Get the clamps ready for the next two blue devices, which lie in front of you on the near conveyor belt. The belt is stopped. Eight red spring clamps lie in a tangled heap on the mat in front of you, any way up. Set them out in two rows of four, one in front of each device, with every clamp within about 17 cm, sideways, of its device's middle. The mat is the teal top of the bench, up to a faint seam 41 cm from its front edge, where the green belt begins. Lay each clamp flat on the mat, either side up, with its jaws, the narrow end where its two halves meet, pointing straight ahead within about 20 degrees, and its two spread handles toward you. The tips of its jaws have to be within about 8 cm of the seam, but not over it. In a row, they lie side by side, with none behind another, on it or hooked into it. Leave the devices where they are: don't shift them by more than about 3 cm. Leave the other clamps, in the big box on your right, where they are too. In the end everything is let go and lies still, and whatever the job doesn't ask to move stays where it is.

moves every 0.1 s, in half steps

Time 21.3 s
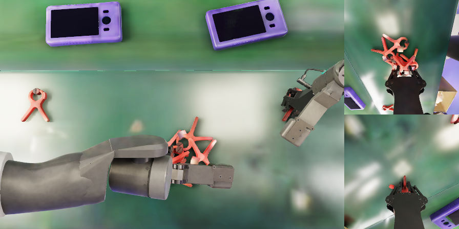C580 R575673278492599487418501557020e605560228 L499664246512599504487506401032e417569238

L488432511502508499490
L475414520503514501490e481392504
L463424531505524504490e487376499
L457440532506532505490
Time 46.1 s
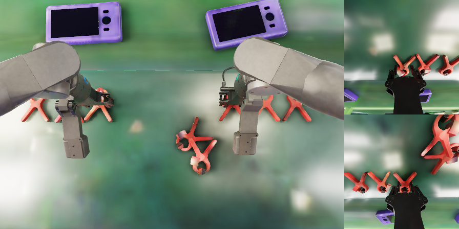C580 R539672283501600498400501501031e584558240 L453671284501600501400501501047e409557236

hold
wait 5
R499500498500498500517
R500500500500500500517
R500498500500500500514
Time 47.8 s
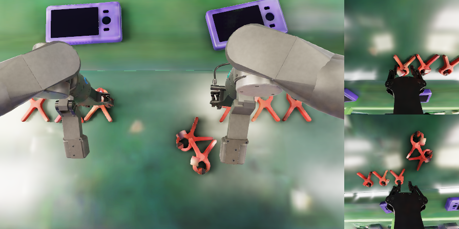C580 R530655278502600498400502509027e585550240 L453671284501600501400501501047e409557236

R445494470500510500500
R455496477500510500500
R461498478498508501500
R469500483500510500500
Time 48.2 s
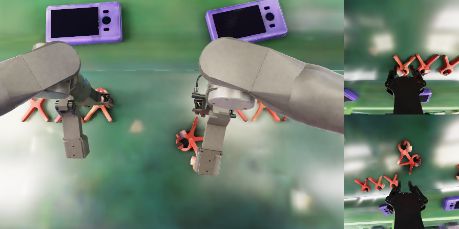C580 R522655273502600498401502517027e581550241 L453671284501600501400501501047e409557236

R473500485500510500500
R476500487500510500500e482488505
R480500489500512500500e481484504
R487500495502510499500
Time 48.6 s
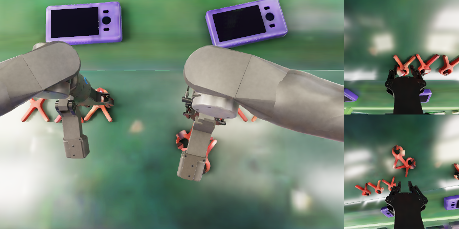C580 R517655271501600498403502525027e578549242 L453671284501600501400501501047e409557236

R488500494500510500500
R487500492500510500500
R485500493500510500500
R484500491500510500500
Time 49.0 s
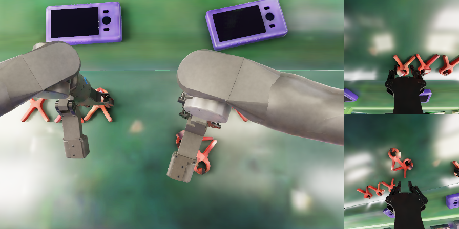C580 R515655270501600498405502532027e577549243 L453671284501600501400501501047e409557236

R487500492500510500500e485490503
R491500494e487488502
hold
hold
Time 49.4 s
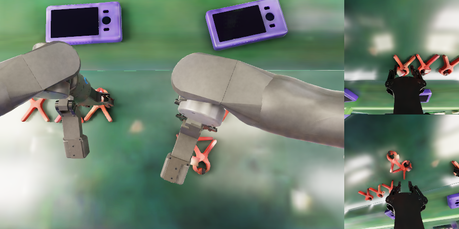C580 R514655269501600497406502535027e575548243 L453671284501600501400501501047e409557236

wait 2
R500520500
R500544500501500502500
R502560496501500502500
R504562495501502502500
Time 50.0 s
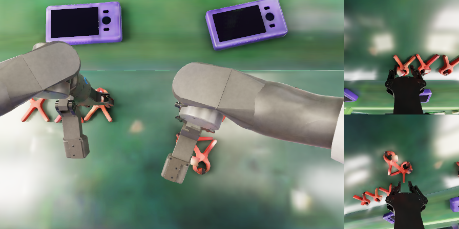C580 R513664269500600499407500536027e574552244 L453671284501600501400501501047e409557236

R502554496
R503548498
R502536499
R502528499
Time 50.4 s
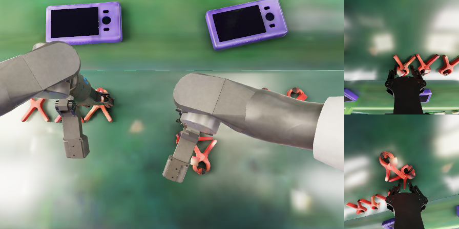C580 R514672268500600499407500536027e572557244 L453671284501600501400501501047e409557236

R500514500501498502473
R500504500500498500473
R502500499500500500485
R502500499500500500492
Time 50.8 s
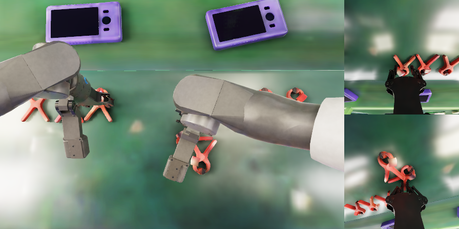C580 R514673269499600499407500536008e572558244 L453671284501600501400501501047e409557236

R501502497500500500492
R499502498500500500492
R490486510
R480470521
R481438542500506500492
R490416556500514500492e504474499
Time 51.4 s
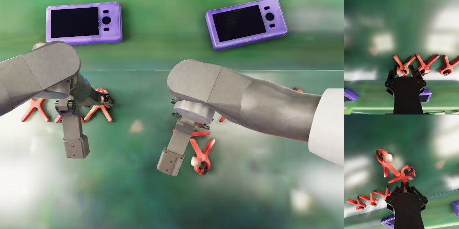C580 R511665273500600498408501538008e571555244 L453671284501600501400501501047e409557236

R509418555503526501492e521472495
R526434541501534502492
R524462525500536500492
R511480512500538500492
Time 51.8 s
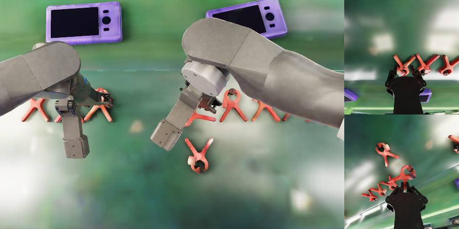C580 R515654280500600499420500560008e575551243 L453671284501600501400501501047e409557236

R502492503500522500492
hold
hold
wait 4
R502504499500516500492
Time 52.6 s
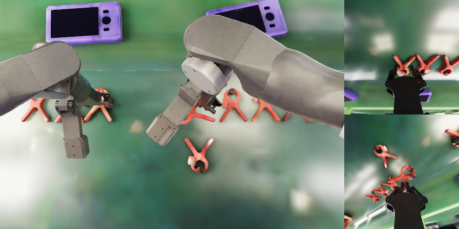C580 R515654281500600499425500566008e576552243 L453671284501600501400501501047e409557236

R504506499500532500492
R505508497501536502492
R503508498501536502492
R503508498500536500492
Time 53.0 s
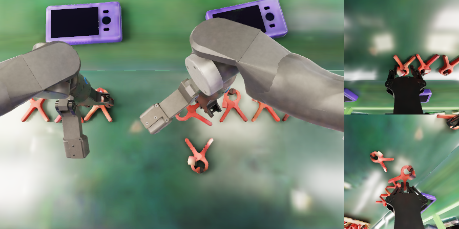C580 R517655280499600500445500584008e577553243 L453671284501600501400501501047e409557236

R503508498500536500492
R503510498501536502492
R506510498501536502492
R505510497501536502492
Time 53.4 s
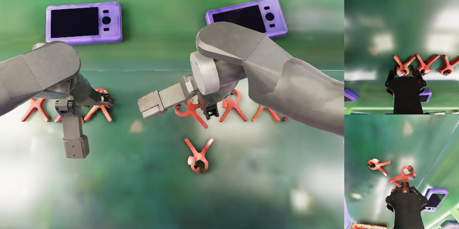C580 R518657280499600501470499595008e579557242 L453671284501600501400501501047e409557236

R503510498501536502492
R503512498498536501492
R503512498498536501492
R504512499501536502492
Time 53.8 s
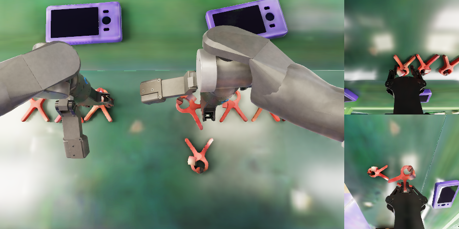C580 R519659280499600501497499600008e582562241 L453671284501600501400501501047e409557236

R504512499501536502492
R503512498499536503492
R502510499501536502492
R502512499501538502492e505518494
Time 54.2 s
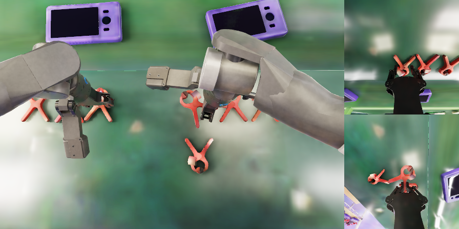C580 R520661279498600501525499597008e584568239 L453671284501600501400501501047e409557236

R499512496499536503492e496480505
R511510502502536499492
R513510508503536498492
R511512505502536499492
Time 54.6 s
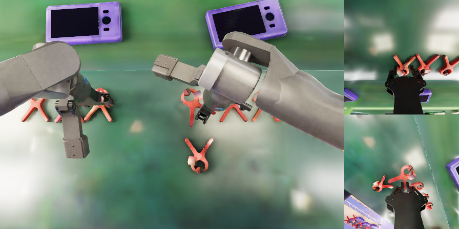C580 R520663279497600502550499587008e584566240 L453671284501600501400501501047e409557236

R509512503500536500492e503508498
R507512500500536500492e503508498 L500476500
R509512503502536499492 L500452500
R508516502500538500492 L523442494
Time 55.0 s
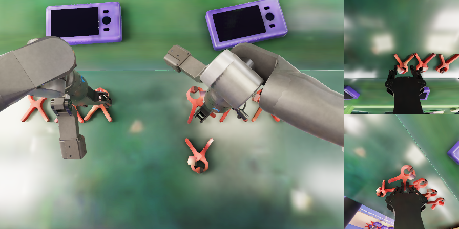C580 R521665279497600502571500570008e585568239 L454666283501600500400501501047e408554236

R507516503500538500492 L545448484499500498500
R510524500500528500492e495488503 L559460476
R513534498500518500492e495492503 L560470478497502499500
R514532503501508497492 L561476472e520502511
